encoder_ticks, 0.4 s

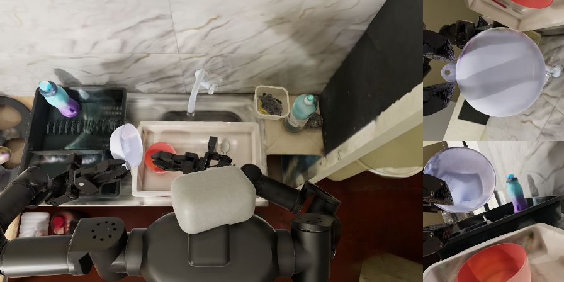R joints -24 -29 64 -113 -138 8 -16, 301 208 164, 19 97 -17, -34 -10 -93, 27. L joints -59 95 -99 -95 127 65 -71, 258 286 250, 34 -93 15, 31 26 91, 32. Camera 28 -10 1215, 31 1 -95, 1 -100 -1
1779,1717,2780,767,480,2135,1871,27,1373,3131,923,967,3492,2785,1238,32

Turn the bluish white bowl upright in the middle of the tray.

1773,1731,2783,779,483,2133,1870,28,1373,3131,923,967,3492,2785,1238,19
